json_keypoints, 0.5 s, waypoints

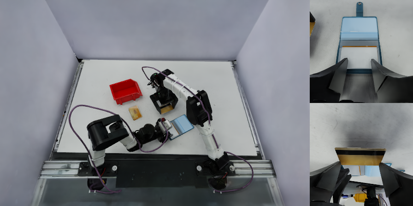R 335 -61 45, -6 -4 -100, 43 -90 1, 85. L 204 -73 23, 46 -84 -31, -88 -48 0, 50. Camera -164 9 946, 51 0 -86, 0 -100 0
{"right": {"points": [342.3, -55.8, 164.6, 312.0, -13.8, 44.4, 357.1, -108.1, 45.5]}, "left": {"points": [148.9, 27.7, 59.8, 172.9, -89.3, 23.0, 234.3, -55.7, 22.9]}}

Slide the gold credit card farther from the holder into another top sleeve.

{"right": {"points": [286.8, -94.5, 188.2, 293.5, -46.0, 68.0, 254.2, -136.9, 69.9]}, "left": {"points": [146.1, 30.3, 55.0, 169.9, -84.4, 11.4, 231.1, -50.5, 11.6]}}
